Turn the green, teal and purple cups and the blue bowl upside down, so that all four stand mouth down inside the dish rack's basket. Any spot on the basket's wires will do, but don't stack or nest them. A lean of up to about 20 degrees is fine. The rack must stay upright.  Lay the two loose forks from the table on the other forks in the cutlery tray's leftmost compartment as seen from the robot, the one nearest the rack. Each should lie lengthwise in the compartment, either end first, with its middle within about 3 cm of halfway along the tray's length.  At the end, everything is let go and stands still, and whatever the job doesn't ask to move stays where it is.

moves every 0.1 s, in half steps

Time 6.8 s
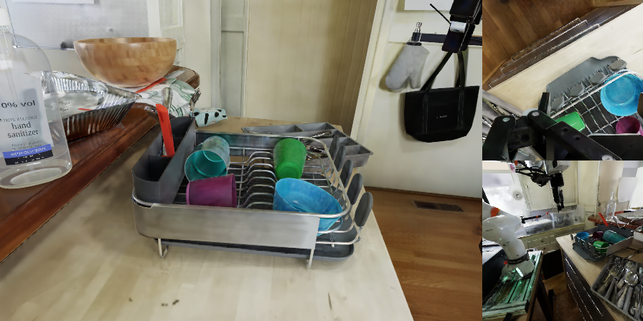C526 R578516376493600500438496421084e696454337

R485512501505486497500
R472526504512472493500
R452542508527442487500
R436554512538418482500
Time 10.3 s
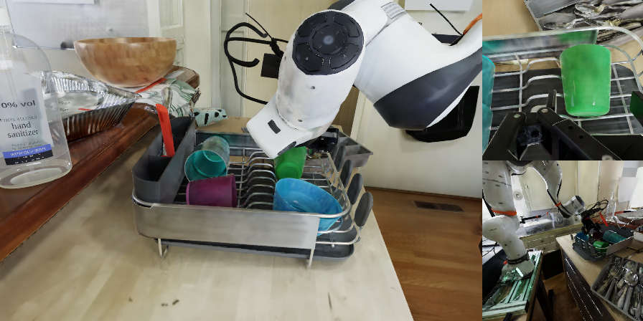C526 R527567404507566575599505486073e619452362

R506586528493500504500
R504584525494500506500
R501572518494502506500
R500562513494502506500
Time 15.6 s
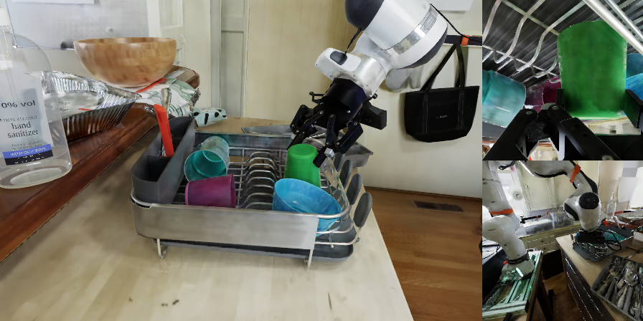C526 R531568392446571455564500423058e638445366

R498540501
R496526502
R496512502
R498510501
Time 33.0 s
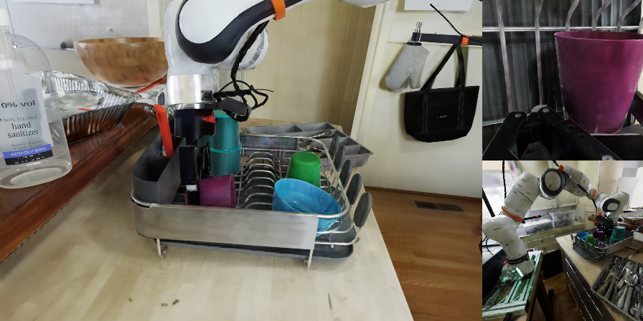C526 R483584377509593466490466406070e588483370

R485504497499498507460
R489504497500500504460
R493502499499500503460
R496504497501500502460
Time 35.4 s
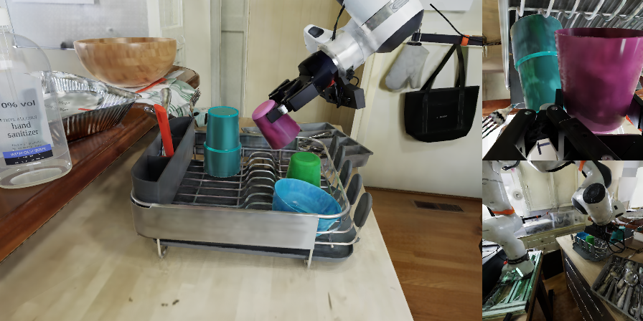C526 R513554411424559473522484404060e635447369

R550502516512498539490
R559508520512498548490
R563514525514498556490
R547524520511498546490
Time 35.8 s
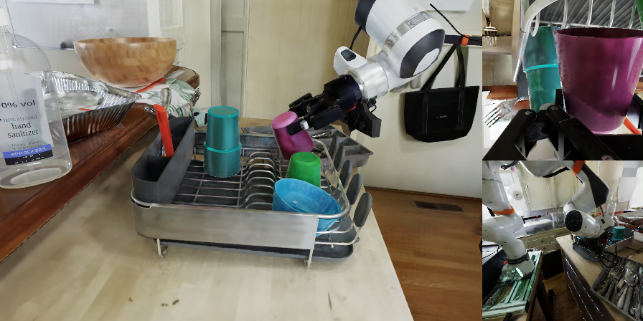C526 R524559413413544477523495403060e637446370

R527534520508500532490
R499520514504498520490
R480502509503496514490
R473488508501496511490
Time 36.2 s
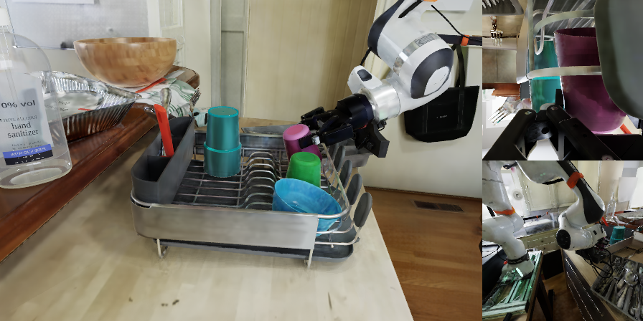C526 R529565413410538478523498403060e636447374

R473480513501496511490
R473478513500496509490
R474478514500498509490
R478484514501498506490
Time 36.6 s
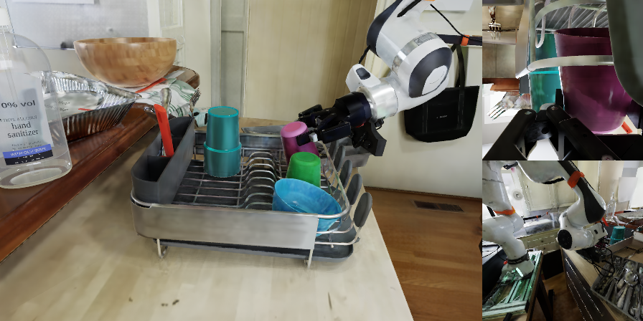C526 R527563414409536478524499403060e636447374

R486494512
R493500508
R497504504
hold
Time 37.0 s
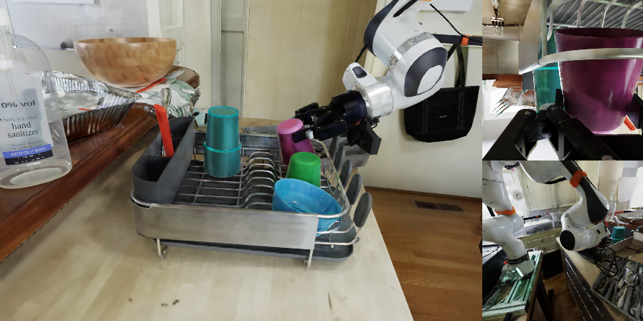C526 R525563415409534478524500403060e635448375

hold
hold
R501498497
R501498497
R501498497
R501498497
R501498497
R501498497
R501498497
R501498497
R501498497
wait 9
R499520498501502493490
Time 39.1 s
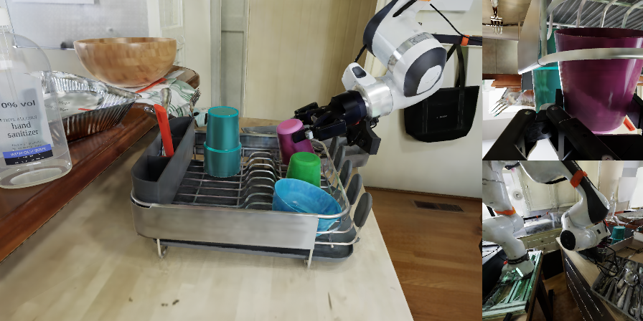C526 R525563415409534477524500403060e634448375

R495538498503502485490
R494550497503502485490
R491554496501500488490
R488546499501500493490
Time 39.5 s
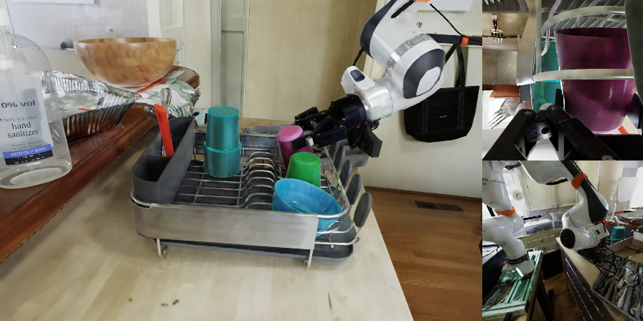C526 R526567414411540478524500403060e633448375

R488538504
R488526507
R488518507
R488512507501502497514
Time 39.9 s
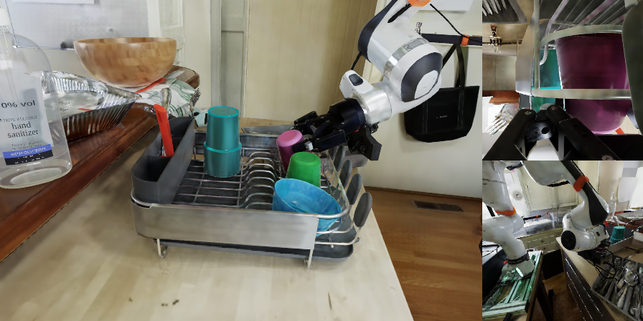C526 R526569414411540478524500403060e632449376

R488510507501502497511
R488508504501502497511
R490506503499502498505
R507492510
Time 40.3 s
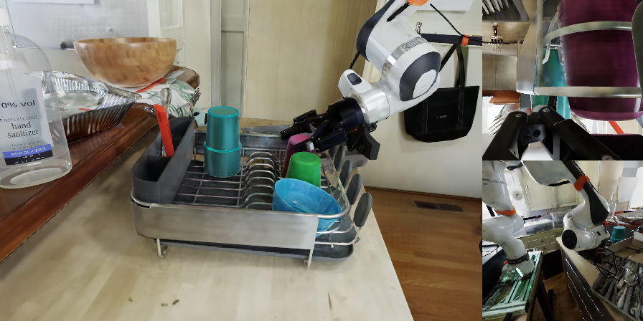C526 R525569414411541478524500403071e632449376

R523478517
R533458514505500484500
R541440508509498470500
R528432485515496451500
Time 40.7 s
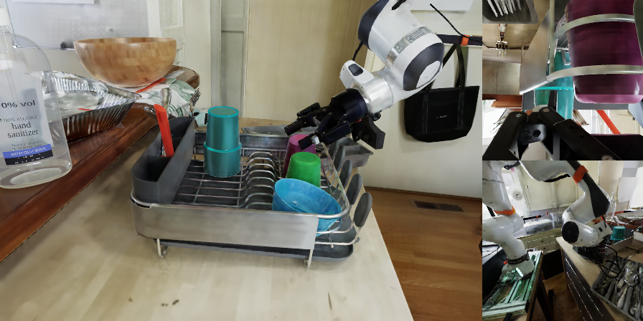C526 R528567417415547478526501403071e635448374

R511430462519494439500
R496442434520492432500
R488458423519492435500
R490478439515498451500
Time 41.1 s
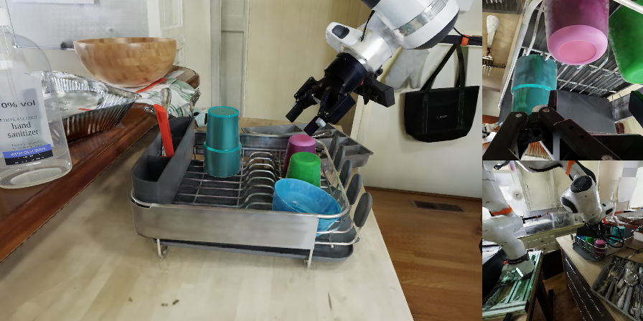C526 R529557408440577480535503406071e644444363

R493494440513498452500
R499504460508500464500
R496506447511498453500
R490504428512496443486
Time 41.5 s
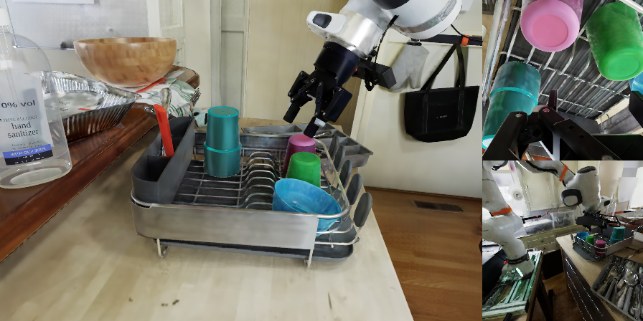C526 R528556401456588485538503408071e645443360

R486502407513492432486
R476506401513492432474
R471516409511494433483
R472538436508498448471
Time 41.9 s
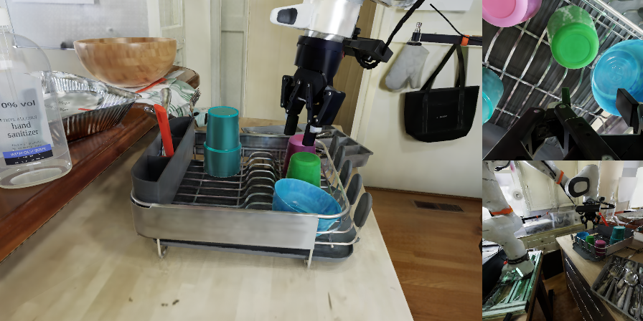C526 R526555384491599493546498411044e640444360

R476556461504502461479
R485552485500504475488
R495538498498504483500
R499520503497504490500
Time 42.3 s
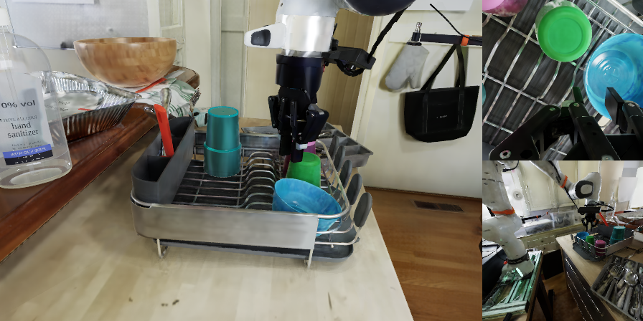C526 R523561380501600494546495411027e631447363

R502508504498504492500
R505504502498504492500
R508506502498504492500
R505506502499504494500
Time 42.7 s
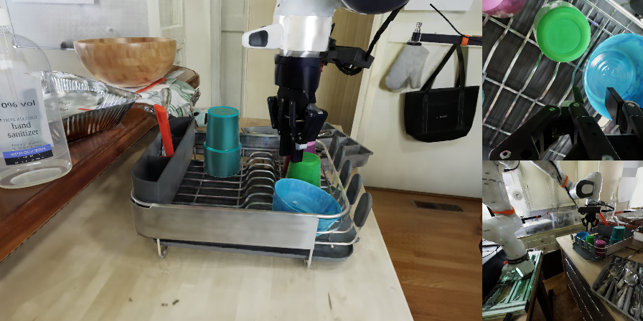C526 R523561380503600494545493411027e630447363

R502508504
R499506503
hold
hold
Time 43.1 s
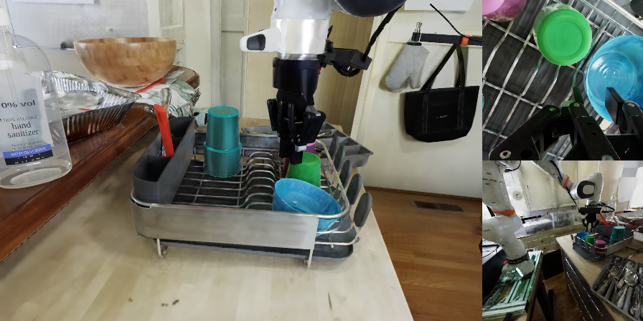C526 R524562381504600493544492411027e629448364

hold
hold
hold
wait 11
R502518499503500496500
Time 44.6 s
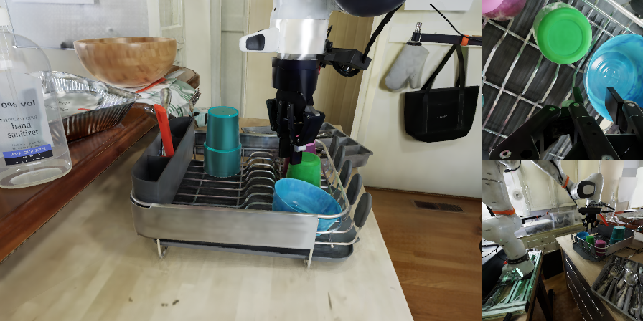C526 R523562381504600493544492411027e629448364

R504536498502500492500
R503554496501500490500
R502568495500500491500
R500570496499500494500
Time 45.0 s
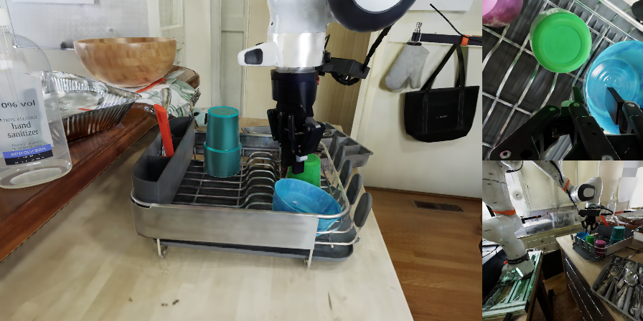C526 R525567380509599495544491411027e626449365

R496568497
R492560498
R493554499
R493540499
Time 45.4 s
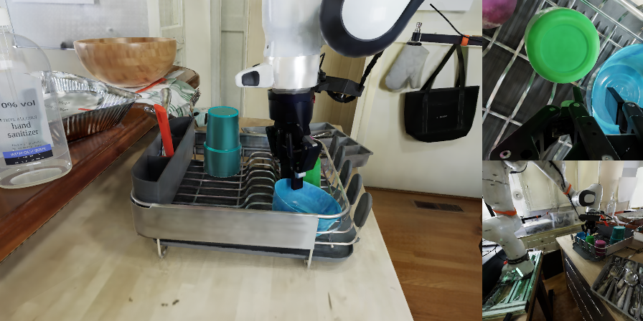C526 R525574380511599494544490411027e623451367

R495530498
R495518498
R495512498
R495512498500500504488
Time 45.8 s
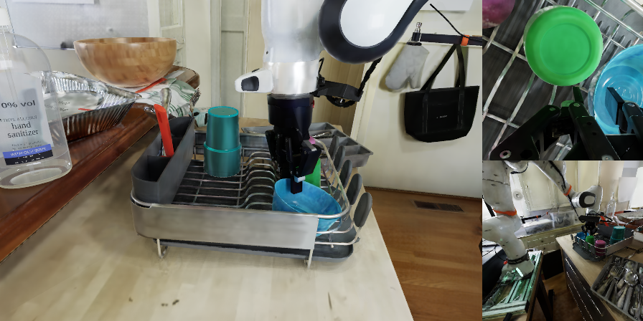C526 R525576380511599494544490411025e622451367

R495514498500500504488
R495512498502500504475
R496512500501500502484
R496512500499500503485
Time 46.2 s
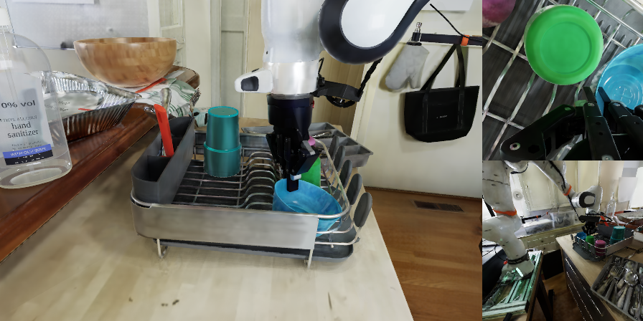C526 R525576380511599495544491411005e622451367

R496514500499500503494
R497514499499500503495
R497512499499500503495
R491486500
R488460502
R476432522496520500495
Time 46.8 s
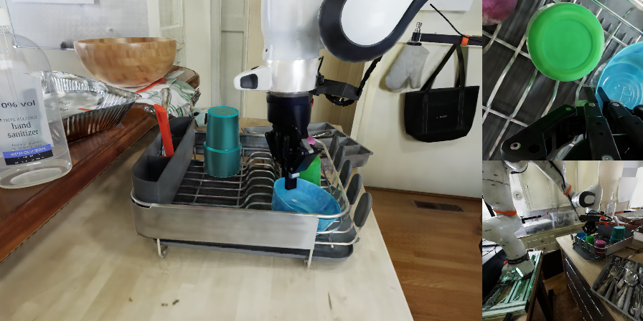C526 R524574380509599495543492410004e622451367

R470410541494538497495
R461392578489566492496
R455384606484586491496
R450382625482598487496
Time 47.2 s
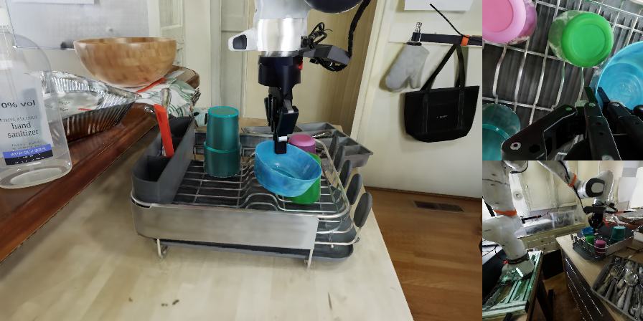C526 R519560393509599490512489401004e622452369

R443388633478602485496
R435394633476602481496
R429398629475602479496
R425406622476602477496
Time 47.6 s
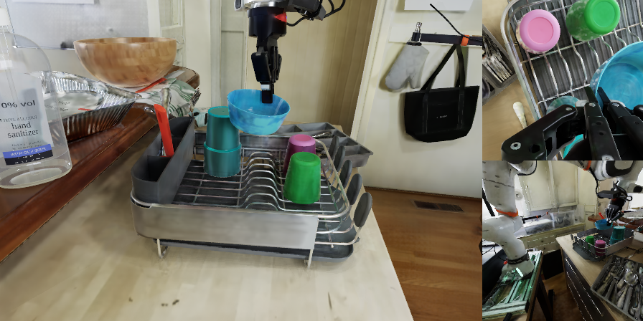C526 R514543414508597478458484411004e616457378

R423416614476596477496
R438444579479568482496
R449488548484542488496
R461522525487526493496
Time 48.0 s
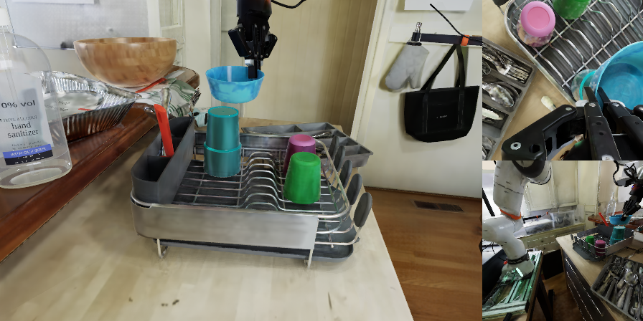C526 R507537427506595470428484432004e606469387

R474524507488514495496
R484512500489508497496
R491494496491504500496
R494484494491502500496
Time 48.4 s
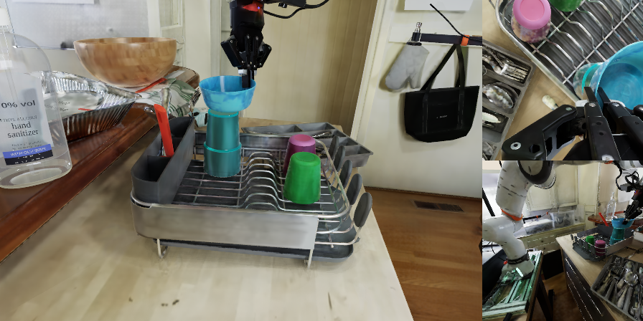C526 R505541429507595469425484436004e603473389

R498480492492502502496
R498482492491500500496
R500488496494500501496
R499496498
